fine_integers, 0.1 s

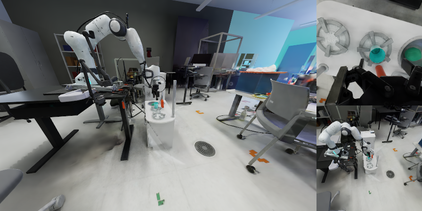R 606 5 127, -2 1 -100, -31 95 1, 88. Camera 539 -938 453, 10 91 -39, 99 -10 0
60597,547,12654,4860,-30871,-128,8800

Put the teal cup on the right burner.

60731,244,11753,3931,-31160,37,8800
